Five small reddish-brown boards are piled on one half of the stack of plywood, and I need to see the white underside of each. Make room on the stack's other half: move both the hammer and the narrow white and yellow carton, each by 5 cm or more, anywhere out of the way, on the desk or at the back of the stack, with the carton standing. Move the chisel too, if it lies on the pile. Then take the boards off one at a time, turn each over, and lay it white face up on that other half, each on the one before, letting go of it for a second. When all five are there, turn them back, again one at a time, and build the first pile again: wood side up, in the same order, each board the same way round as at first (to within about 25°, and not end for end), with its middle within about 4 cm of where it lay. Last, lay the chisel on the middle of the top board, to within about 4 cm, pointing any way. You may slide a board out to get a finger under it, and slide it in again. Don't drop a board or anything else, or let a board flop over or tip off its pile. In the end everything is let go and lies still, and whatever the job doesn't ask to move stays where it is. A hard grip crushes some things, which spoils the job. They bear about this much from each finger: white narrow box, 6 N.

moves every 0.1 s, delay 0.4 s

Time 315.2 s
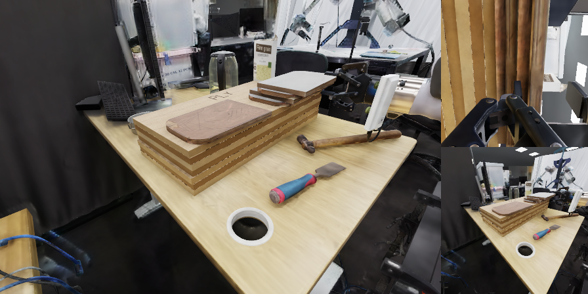C531 R577545416429499570501400499054e610434328

R502495498
R501494498
R499494497
R499494497
R499495497
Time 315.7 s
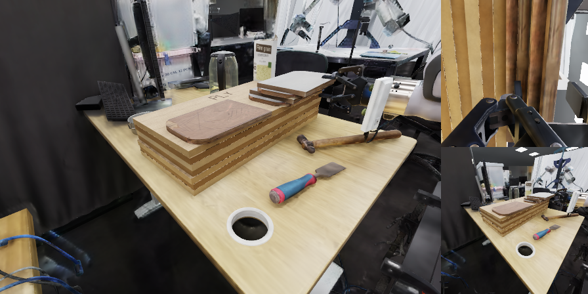C531 R577548419429501570499400501054e607436330

R499495497
R500496497
R500496497
R500497497
R501499497
R501500498
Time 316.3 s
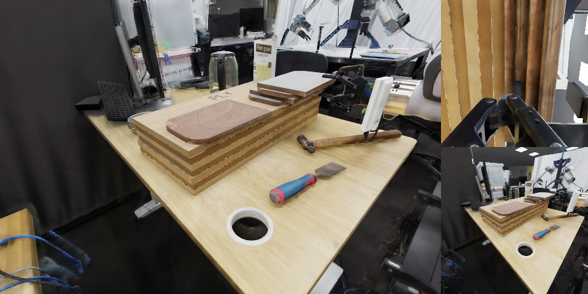C531 R577548419429500570500400500054e607436330

hold
hold
hold
hold
R501501501500500499460
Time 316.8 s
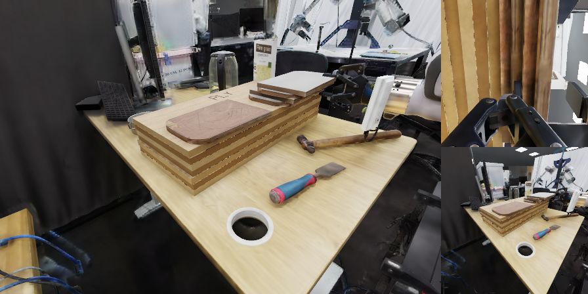C531 R577547419429499571501400500054e608435330

R501501501500500499460
R500501501500500499460
R500501500500499499464
R500501500500499499480
R500500500500499499486
R500500500500499499486
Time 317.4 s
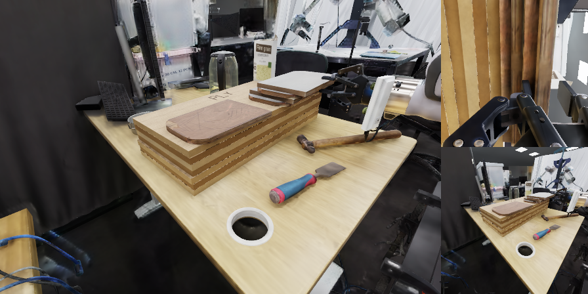C531 R577547419429500571501400500029e609435329

R500500500500499499486
hold
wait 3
R500490500
R500480500
R499468500
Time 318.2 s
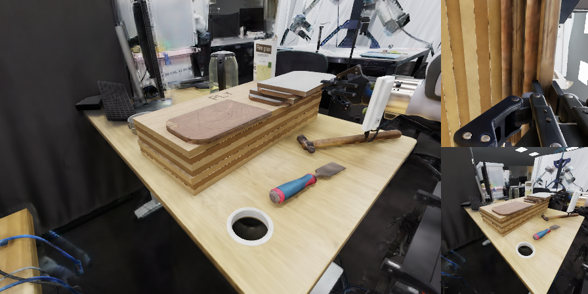C531 R577547419429500571500400500015e609435329

R497458500500499500490
R493448498499496497490
R488440495499493494490
R484435495498490491490
R480432494496488489490
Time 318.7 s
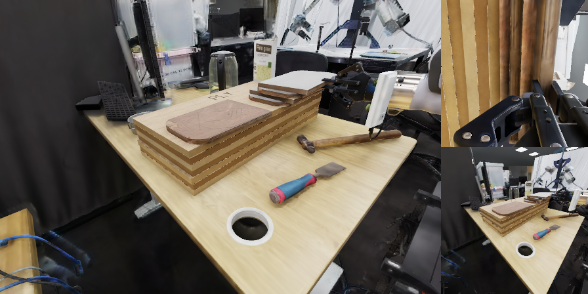C531 R578545419429504570496400503015e614433324

R476433495494487489490
R471436496493485488490
R467442497493485488490
R464449498492484487490
R460456498492484486490
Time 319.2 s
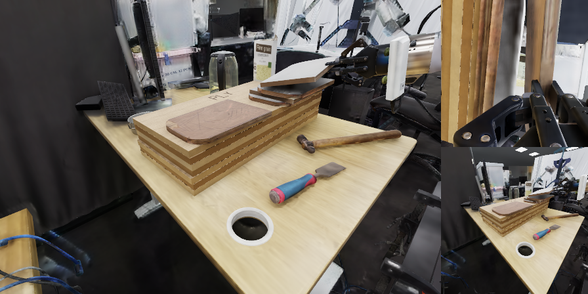C531 R578532417424523561476403507015e637427304

R458461498491484485490
R456466497492484484490
R457469496492484484490
R457474494492484483490
R458479493491483482490
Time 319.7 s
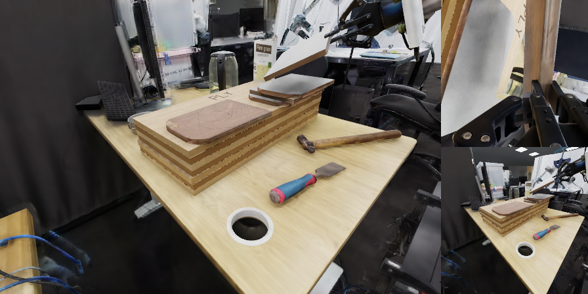C531 R572514416422546543452413506015e648428291

R458485494491483481490
R457490495491483480490
R456494496492484479490
R455497495492484478490
R455499494493484478490
